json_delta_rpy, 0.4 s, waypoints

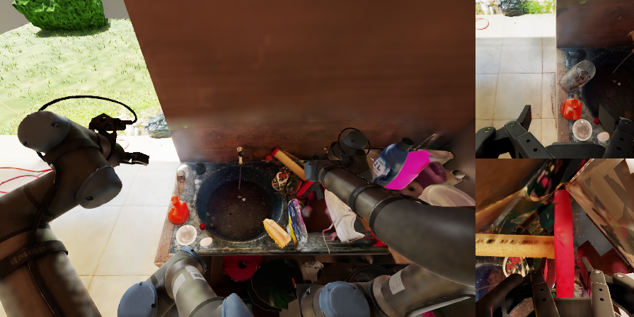R 533 -392 130, 24 11 -97, -62 -75 -23, 46. L 371 356 420, 48 2 -87, 0 -100 -2, 88. Camera -42 -2 911, 66 1 -75, 0 -100 -1

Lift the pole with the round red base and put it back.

{"right": {"position": {"x": 0.5, "y": 1.1, "z": -3.7}, "rotation": {"roll": 0.1, "pitch": 0.0, "yaw": 0.2}, "grip": 0.07}}
